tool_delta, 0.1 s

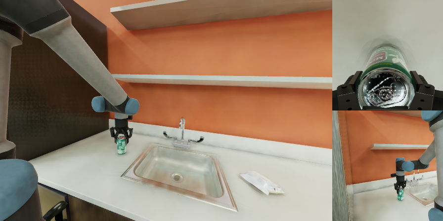R -264 316 627, 0 100 -1, 100 0 -1, 54. Camera 394, 1 16 99, 100 -5 0

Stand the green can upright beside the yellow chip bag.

R500500494500500500460
